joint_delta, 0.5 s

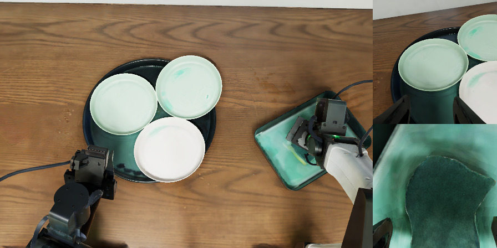R joints -8 90 40 -15 9 22, 318 -317 36, 38 -21 -90, -49 -87 -1, 84. L joints -22 15 11 -19 -13 0, 232 198 157, 91 -12 -39, -17 -98 -9, 37. Camera 29 16 901, 35 0 -94, 2 -100 1

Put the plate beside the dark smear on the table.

R501428580349503504501 L324724646396392465499
